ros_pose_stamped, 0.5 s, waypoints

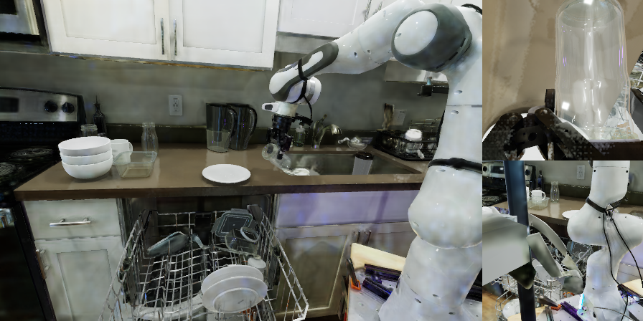R 490 -340 103, 10 6 -99, -78 62 -4, 65. Camera 224 551 390, 40 -86 -33, -90 -44 6
pose: {position: {x: 0.4895, y: -0.3396, z: 0.1033}, orientation: {x: -0.436, y: 0.898, z: 0.005, w: 0.060}}
gripper: {position: 0.0646}

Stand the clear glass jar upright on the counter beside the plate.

pose: {position: {x: 0.5002, y: -0.3479, z: 0.1257}, orientation: {x: -0.389, y: 0.878, z: 0.084, w: 0.267}}
gripper: {position: 0.0243}
